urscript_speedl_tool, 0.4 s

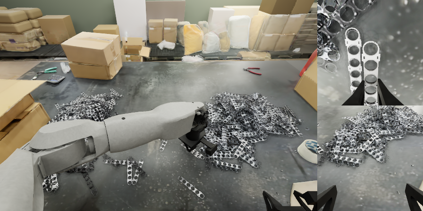R 368 515 187, 2 37 93, 100 -2 -1, 89. L 136 600 414, 0 100 0, -72 0 -69, 17. Base. Camera 637, 0 64 77, 100 1 0

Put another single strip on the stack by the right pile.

speedl(in_tool([0.000, 0.000, 0.000, 0.00, 0.00, 0.00]), a=5) # right
rq_move(3) # right
speedl(in_tool([0.017, -0.058, 0.021, 0.03, 0.00, 0.03]), a=5) # left
rq_move(218) # left
set_base([0.000, 0.000, 0.000])
